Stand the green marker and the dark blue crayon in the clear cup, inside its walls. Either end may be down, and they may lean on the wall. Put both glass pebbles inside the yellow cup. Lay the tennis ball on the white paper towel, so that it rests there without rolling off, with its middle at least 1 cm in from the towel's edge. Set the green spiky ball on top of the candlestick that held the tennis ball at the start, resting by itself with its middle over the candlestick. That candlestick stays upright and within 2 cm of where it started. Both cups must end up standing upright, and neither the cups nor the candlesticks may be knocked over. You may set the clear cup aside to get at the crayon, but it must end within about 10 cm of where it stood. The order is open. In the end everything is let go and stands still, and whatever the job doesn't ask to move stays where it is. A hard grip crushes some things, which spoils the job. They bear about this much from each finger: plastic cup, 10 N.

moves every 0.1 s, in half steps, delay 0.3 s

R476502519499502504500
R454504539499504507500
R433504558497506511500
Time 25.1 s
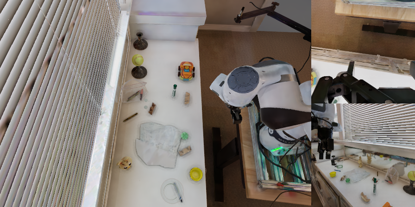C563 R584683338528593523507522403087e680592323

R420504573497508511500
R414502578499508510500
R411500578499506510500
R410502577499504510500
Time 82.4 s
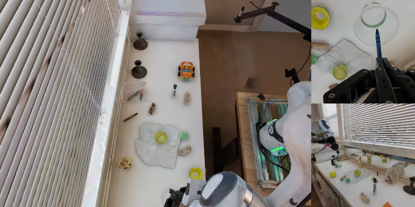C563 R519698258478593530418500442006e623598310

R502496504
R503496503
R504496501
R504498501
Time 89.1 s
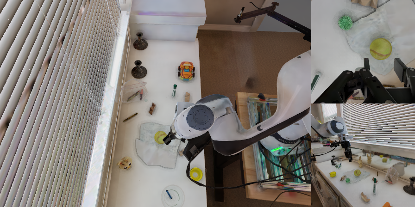C563 R523705323488598518427503432045e638590326

R522494584487492493500
R520494583489492495500
R520496583489492495500
R519494582489492495500
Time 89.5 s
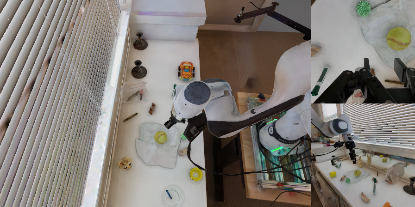C563 R525705336490598515428503430045e640590328

R517494583487492493500
R515492583487492493500
R512492583488492492500
R509492583488494492500
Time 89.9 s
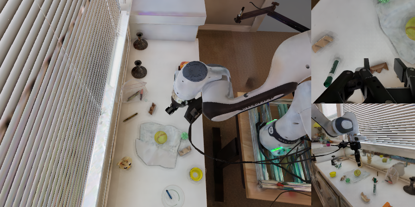C563 R527705351492599511431503428045e640590331

R506496583487494490500
R503500583487492490500
R499504579487492490500
R496504557488494492500
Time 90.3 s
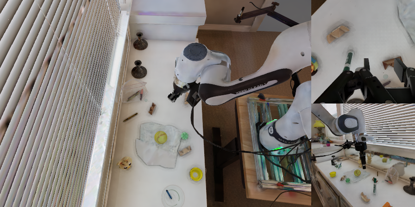C563 R530704365494599508433502426045e639590333

R492512543490494493500
R491518530490496493500
R492520526490496493500
R492520523491496495500
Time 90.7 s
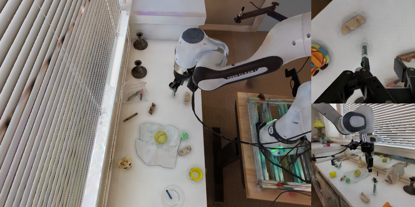C563 R532705377496600505435502424045e637591336

R492516520491496495500
R492512514491496495500
R492510512491498497500
R492508509491498497500
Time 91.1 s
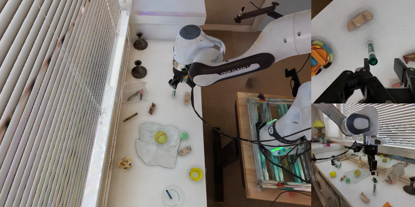C563 R532708382498600504436502423045e633592337

R493508510491498497500
R492508509491498497500
R490504504491498497500
R490502499491498497500
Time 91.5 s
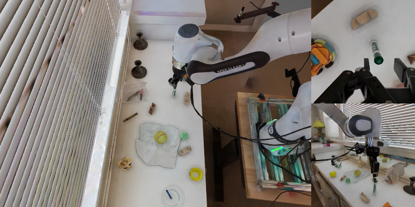C563 R532710385499600503436502423045e631593338

R490500496493498499500
R491498495493498499500
R493498493493500499500
R493498493493500499500
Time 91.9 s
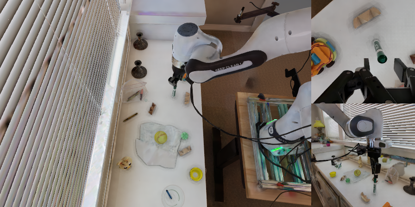C563 R532711386499600503437502422045e630594338

R494498494
R494500497
hold
hold
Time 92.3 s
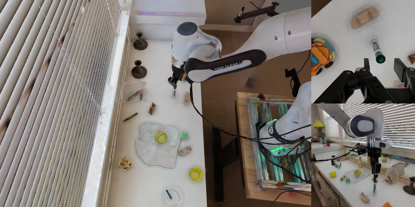C563 R531710385500600501437500422045e630594339

hold
hold
hold
hold
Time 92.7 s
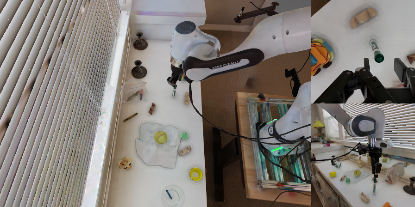C563 R531711385500600500437500422045e628594339

R501526499
R504554498
R503562500
R500562500
R500546500
R499528499
R500514497
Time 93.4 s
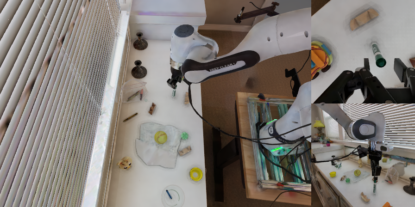C563 R531717385502600499437500423045e626595339

R500506497
R501504499502500504460
R501504499502500504460
R501504499502500504460
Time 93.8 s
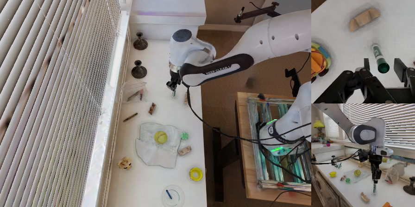C563 R531720385502600499437501423045e624596340

R503504497502500504468
R504502496500500503479
R506502497501500501481
R506502497500500500481
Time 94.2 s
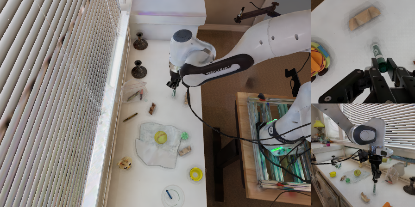C563 R530720385501600500437500423018e624596340

R506502497500500500481
R504502496
R503502497
R503502497
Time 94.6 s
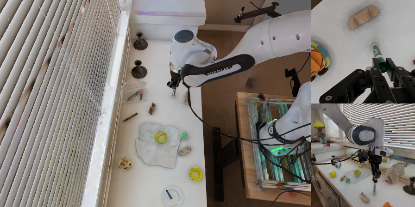C563 R531720385500600500437500423018e624596340

hold
R503456497
R503412497
R503368500
R499334504
R497364509
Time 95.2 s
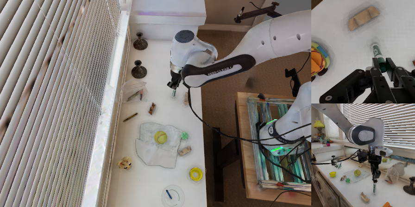C563 R531717384500600499437499422018e628595339

R499408513
R500456514506500497490
R499484516506500494490
R498492517506500494490
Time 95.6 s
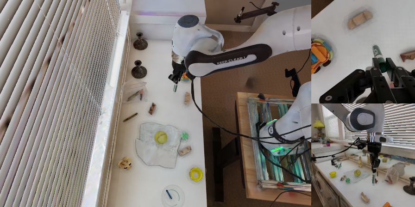C563 R531700383498600497437497422018e634592338

R498490517506500494490
R493490516506502497490
R492490514
R492494509
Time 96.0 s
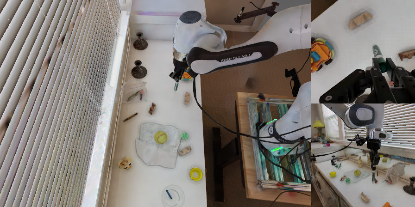C563 R532699384499600499438498422018e635592337

R496498504
hold
hold
hold
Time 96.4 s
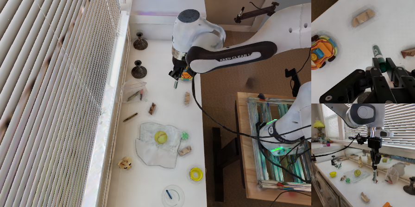C563 R531698385500600500437500422018e634592338

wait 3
R499494469
R497490439500496500490
R497486411
R500480395
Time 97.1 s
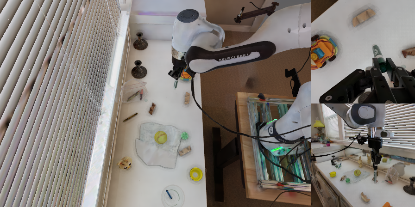C563 R531698384500600500437500422018e634592337

R506478392500496500490
R513478394
R516480396499496501490
R517482398499496501490
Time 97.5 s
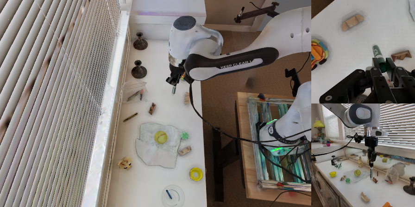C563 R528697372501600500438501421018e635592335

R516482399500494503490
R515484398
R515484398
R516484399500496500490
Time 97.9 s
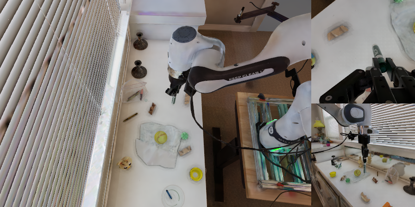C563 R527694357501600500440500420018e638591333

R516484399
R515484401500496500490
R513484402
R512484401500496503490
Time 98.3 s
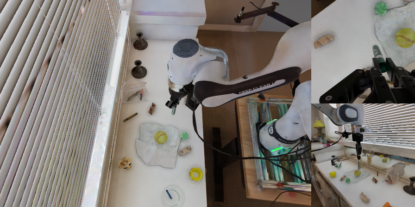C563 R526692342501600500442500419018e640590330

R510484402
R510484402499496501490
R510484402
R508482402500496500490
